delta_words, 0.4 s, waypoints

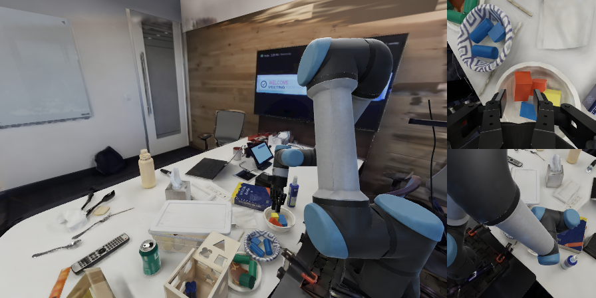R 258 570 710, -12 92 -37, -13 35 93, 37. Camera 684, 0 36 93, 100 -1 0

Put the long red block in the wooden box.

R left 5 down 49 near 16 tipaway 0 open 6
